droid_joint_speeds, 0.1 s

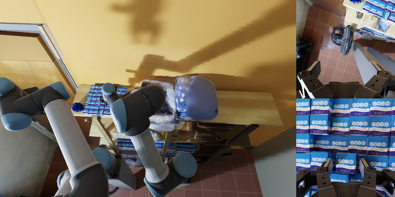R joints -145 -53 107 -159 -87 35, 443 283 25, 18 19 -96, 3 -98 -19, 48. L joints -143 -117 116 -90 -91 18, 163 498 355, 2 0 -100, 33 -95 0, 85. Camera -151 -36 1126, 51 3 -86, 5 -100 0

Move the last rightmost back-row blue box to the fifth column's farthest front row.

[0.07, 0.04, -0.07, 0.01, -0.06, 0.07, 0.43, 0.00, 0.00, 0.00, 0.00, 0.00, 0.00, 0.00]
